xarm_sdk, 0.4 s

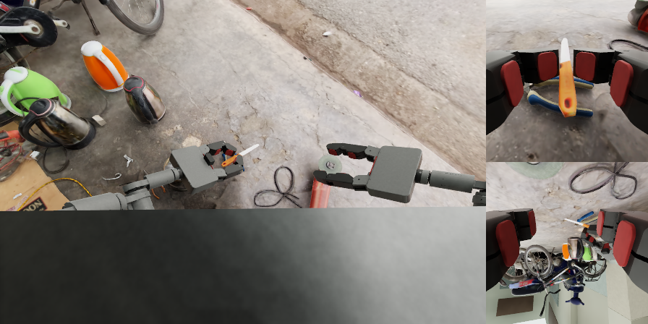R 499 -320 180, 42 71 -57, -86 51 0, 106. L 584 14 73, 47 -73 -49, -85 -53 -4, 2. Base. Camera 139 1 989, 41 -1 -91, -1 -100 0
right.set_servo_cartesian([498.6, -320.5, 180.0, 179.5, 55.1, -121.1])
right.set_gripper_position(850)
left.set_servo_cartesian([583.5, 13.8, 72.8, -175.6, -60.6, -62.1])
left.set_gripper_position(19)
base.move(0.0, 0.0, 0.0)

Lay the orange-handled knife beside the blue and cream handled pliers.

right.set_servo_cartesian([498.6, -320.4, 180.1, 179.5, 55.1, -121.2])
left.set_servo_cartesian([592.8, 11.0, 70.4, -175.3, -59.9, -61.4])
left.set_gripper_position(0)
